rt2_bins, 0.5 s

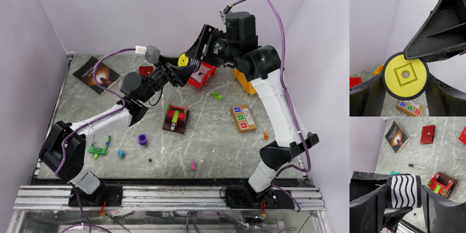R 361 -56 418, 72 52 -45, 25 -80 -54, 53. L 350 -35 390, 56 -72 41, -83 -47 29, 55. Camera -200 28 953, 52 -3 -85, 0 -100 3

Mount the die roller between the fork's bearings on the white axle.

0 127 130 128 128 129 130 222 127 127 128 128 128 127 52
